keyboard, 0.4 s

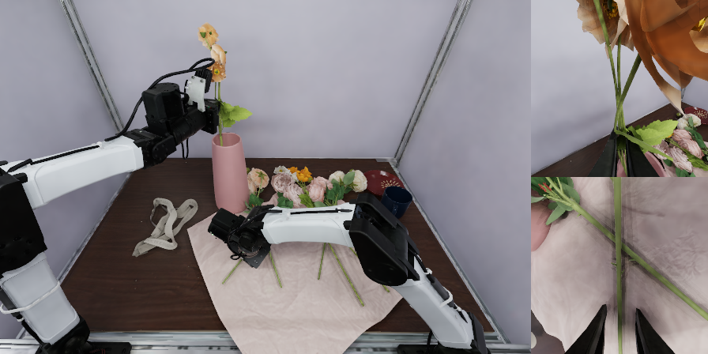R -47 646 428, -8 89 44, 80 32 -51, 34. L -129 285 645, 43 2 90, 89 13 -43, 9. Camera 667, 0 64 77, 100 -1 0

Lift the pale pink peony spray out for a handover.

L> d2 f24 w8 k3 x9
